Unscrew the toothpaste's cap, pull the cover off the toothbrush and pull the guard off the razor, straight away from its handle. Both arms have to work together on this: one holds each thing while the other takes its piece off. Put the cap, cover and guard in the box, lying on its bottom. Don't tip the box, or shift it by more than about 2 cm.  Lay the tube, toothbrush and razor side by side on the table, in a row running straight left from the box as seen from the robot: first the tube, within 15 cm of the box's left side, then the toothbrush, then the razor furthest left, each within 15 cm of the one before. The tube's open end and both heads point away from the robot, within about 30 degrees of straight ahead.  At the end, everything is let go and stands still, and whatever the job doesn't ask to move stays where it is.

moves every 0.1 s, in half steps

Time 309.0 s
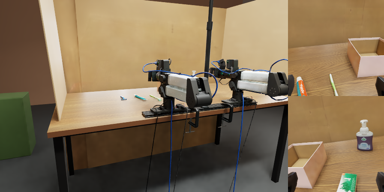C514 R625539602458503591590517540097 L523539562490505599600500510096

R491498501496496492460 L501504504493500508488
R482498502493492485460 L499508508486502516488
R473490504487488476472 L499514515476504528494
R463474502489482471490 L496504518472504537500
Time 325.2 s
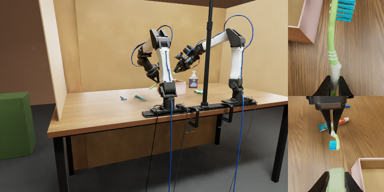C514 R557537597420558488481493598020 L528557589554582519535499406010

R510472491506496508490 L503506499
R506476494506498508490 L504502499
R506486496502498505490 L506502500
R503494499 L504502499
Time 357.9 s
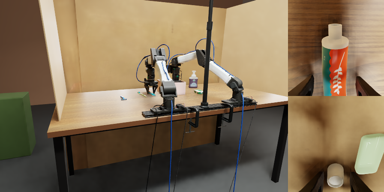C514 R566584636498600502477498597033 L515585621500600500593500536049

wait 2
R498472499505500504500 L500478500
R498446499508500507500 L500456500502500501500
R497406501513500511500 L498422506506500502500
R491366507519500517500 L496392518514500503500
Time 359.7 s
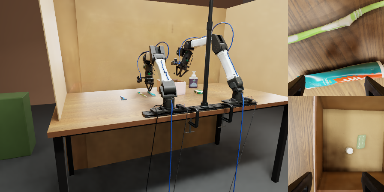C514 R570548624461592496476494597061 L509577616502600498488502599070

R494440456489488537500 L437452474508452501500
R492438457491488537500 L441456473508456501500
R495440452488488540500 L438460470508456501500
R497446461493490533500 L451460477508464503500
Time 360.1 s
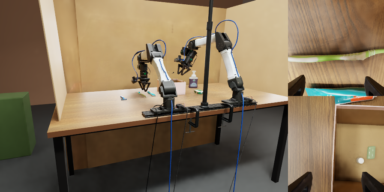C514 R571544617448584486473499596061 L499576611502600498467503594070

R497438461492490535500 L440458473508460503500
R497436454491488539500 L434458471508456503500
R498444463493492533500 L446460477508464503500
R499438460493492538500 L438460472508460503500
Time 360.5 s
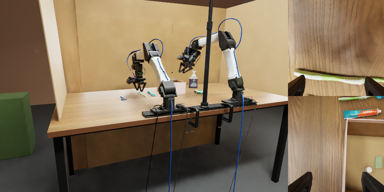C514 R572540612437575479470502596061 L491576606503600498450503587070

R499436453492490542500 L435460467508456503500
R499442460495492534500 L449460476507464505500
R497442465495492532500 L440460473509460505500
R497446465495492532500 L435460469507456505500
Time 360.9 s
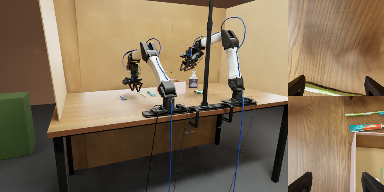C514 R573535607428565473468503595061 L482576601503600498436504577070

R498454474498494525500 L448460473507466505500
R496460482502494520500 L438460470507460505500
R495464490504496514500 L437460468507460505500
R496470492505498510500 L448460473507464505500
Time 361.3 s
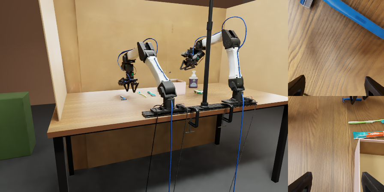C514 R573533605425559471466504594061 L473576596503600498423504564070

R498472493506498508500 L447460475506466506500
R498472493506498508500 L452460479506468506500
R498476495504498508500 L454458480506470506500
R499486497 L453458482506472506500
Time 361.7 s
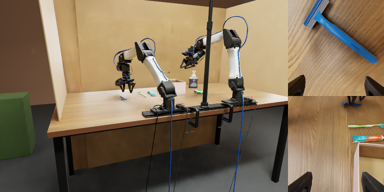C514 R573530604423557471465501594061 L467576592504600498415504553070

R500494500 L463458489506478506500
L468458495506482506500
L470462496506484506500
L468464495506482506500
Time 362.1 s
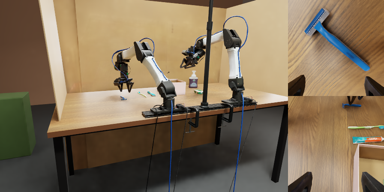C514 R573530604423557471465501594061 L465574590503600498412504547070

L467468493504482506500
L467468493504482506500
L468472493504484506500
L473478493502486505500
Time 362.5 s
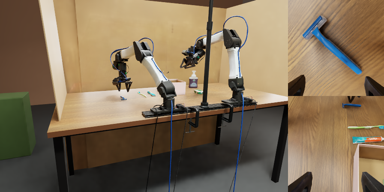C514 R573530604423557471465501594061 L462573589503600499409503542070

L478478497502490505500
L483478500502492505500
L484480499503492503500
L484482499503494503500
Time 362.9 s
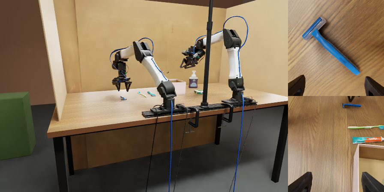C514 R573530604423557471465501594061 L461572589502600500409502540070

L485482499503494503500
L487486500503494503500
L494490500
L496492501
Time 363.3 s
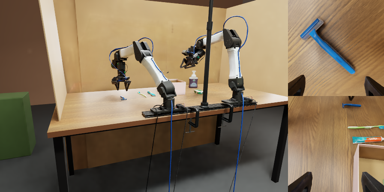C514 R573530604423557471465501594061 L460571589502600501407501538070

L498492499
L498494499
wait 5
L500508500
L500520500
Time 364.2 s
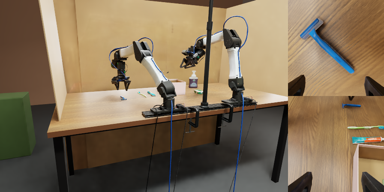C514 R573530604423557471465500594061 L459571589501600501407501538070

L501538498
L505550493
L505542491
L508540490494500498500
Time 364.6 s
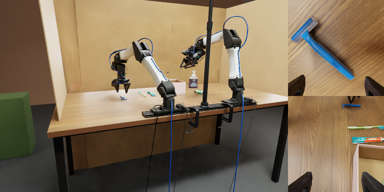C514 R573530604423557471465500594061 L459575590500600502407499537070

L507540492
L508542490495500496500
L508540490495502496500
L507536492495502496500
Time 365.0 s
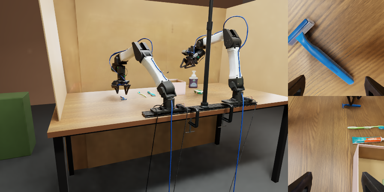C514 R573530604423557471465500594061 L458578590500600503407499537070

L510538491495502496500
L508542490495500496500
L510544489493500495500
L510544489493500495500
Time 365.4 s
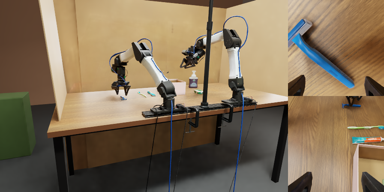C514 R573530604423557471465500594061 L458580590499600504407498537070

L510540489493502495500
L511538487491502495500
L510536489493502495500
L510534489493500495500
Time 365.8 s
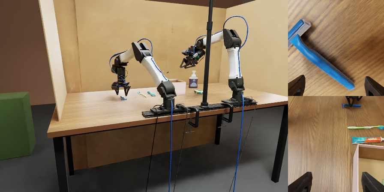C514 R573530604423557471465500594061 L458581590499600504407498537070

L510534489493500495500
L510534489493500495500
L510530491493502495500
L506524494495502496500
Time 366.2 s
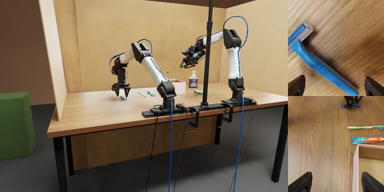C514 R573530604423557471465500594061 L459584589500600501407500537070

L505514498
L503506499
L502500501500500500491
L500500500500500500491
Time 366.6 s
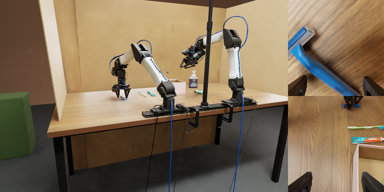C514 R573530604423557471465500594061 L459585588501600500407501537064

L500498500500500500482
L499498502500500500482
L499498502500500500482
L499498502500500500482
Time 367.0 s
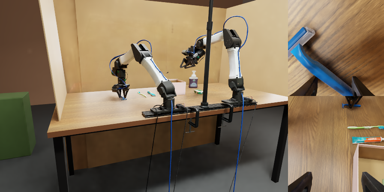C514 R573530604423557471465500594061 L459585588501600500407501537037

L499498502500500500482
L499498502500500500482
L499498504502500501483
L499498504502500501486
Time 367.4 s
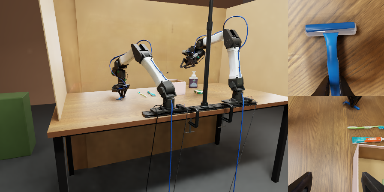C514 R573530604423557471465500594061 L460585588501600500407501537012

L499496504502500501490
L499496502500500500490
L499496502502500501495
L499498504502500501495
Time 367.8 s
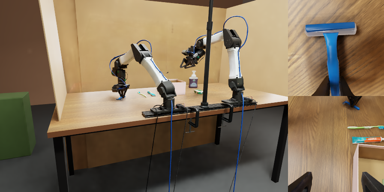C514 R573530604423557471465500594061 L460585588501600500407501537011

L499498502502500501495
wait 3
L499476502
L499456502
L499428504
L493406508
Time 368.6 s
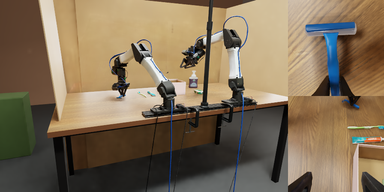C514 R573530604423557471465500594061 L460581587503600498407504537011

L492418512507500505490
L491440514509548505490
L495462509507596505490
L498468506505634504490
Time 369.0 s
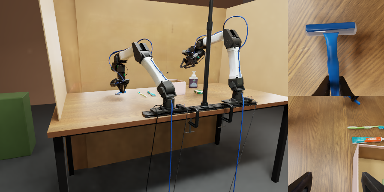C514 R573530604423557471465500594061 L460576588503600498419503558011

L498470506505654504490
L497470508505664504490
L497470508505670504490
L495470507505672504490
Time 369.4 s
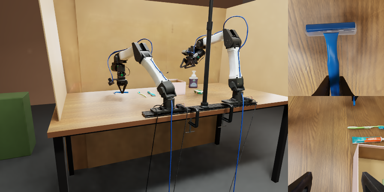C514 R573530604423557471465500594061 L460576588502600498482502598011

L496470505505672504490
L497470508505674504490
L497470508505674504490
L497470508505674504490
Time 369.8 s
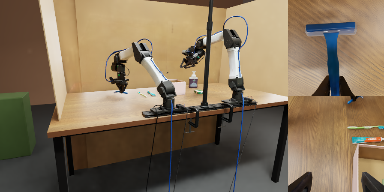C514 R573530604423557471465500594061 L460576588502600498560500580011

L497470508505674504490
L497470508505674504490
L499470508505674504490
L500470506505674504490
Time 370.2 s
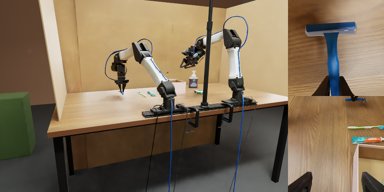C514 R573530604423557471465500594061 L460576587502600498600499509011

L500470506505674504490
L528464505510634497490
L559454506511594491490
L575450505513558487490
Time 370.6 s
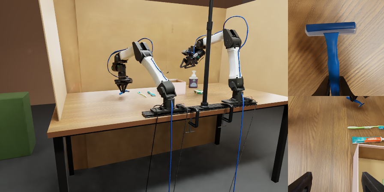C514 R573530604423557471465500594061 L463575586503600498587496450011

R491502497 L592442511517544482490
R483504494 L598444511518536479490
R475508492 L603448508519532477490
R481508489 L576458507517522482490
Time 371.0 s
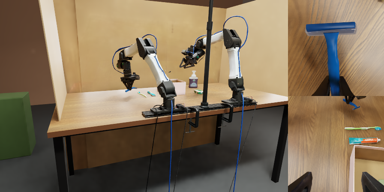C514 R572530605422557473466498594061 L476570587512599502576492435011

R473514480495498496500 L580458507517520482490
R465518477493496495500 L587456507517522481490
R460522474493496495500 L599452507519524477490
R469522481493498495500 L577456510519520483490
